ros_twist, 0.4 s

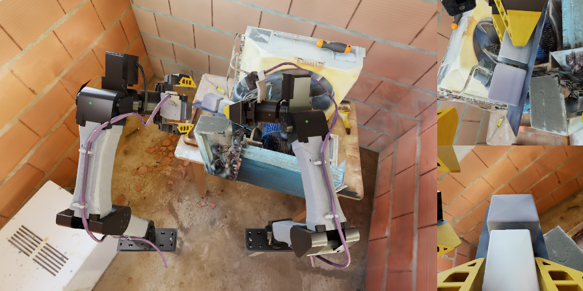R 294 -55 398, 34 88 -32, 67 -47 -58, 32. L 281 50 426, 30 -83 -47, -78 8 -62, 92. Camera -100 -20 916, 47 -1 -88, 0 -100 1

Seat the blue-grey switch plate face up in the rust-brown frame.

right_twist: {linear: {x: 0.032, y: 0.023, z: 0.001}, angular: {x: 0.46, y: 1.43, z: -0.39}}
right_gripper: {position: 0.000}
left_twist: {linear: {x: 0.009, y: 0.016, z: 0.009}, angular: {x: 0.04, y: -0.03, z: 0.13}}
left_gripper: {position: 0.092}
